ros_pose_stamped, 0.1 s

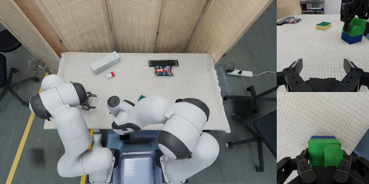R 293 129 60, 1 0 -100, -89 -46 -1, 60. L 411 328 49, 4 -94 -34, -100 -4 0, 85. Camera 36 4 1104, 40 -1 -92, 0 -100 1
right_pose: {position: {x: 0.2932, y: 0.1292, z: 0.0596}, orientation: {x: -0.854, y: 0.521, z: -0.002, w: 0.002}}
right_gripper: {position: 0.0595}
left_pose: {position: {x: 0.4113, y: 0.3282, z: 0.0493}, orientation: {x: 0.591, y: -0.567, z: 0.416, w: 0.396}}
left_gripper: {position: 0.0849}

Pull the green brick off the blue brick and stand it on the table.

right_pose: {position: {x: 0.2915, y: 0.1278, z: 0.0922}, orientation: {x: -0.855, y: 0.519, z: 0.001, w: -0.002}}
right_gripper: {position: 0.0195}
left_pose: {position: {x: 0.4112, y: 0.3283, z: 0.0493}, orientation: {x: 0.591, y: -0.567, z: 0.416, w: 0.396}}
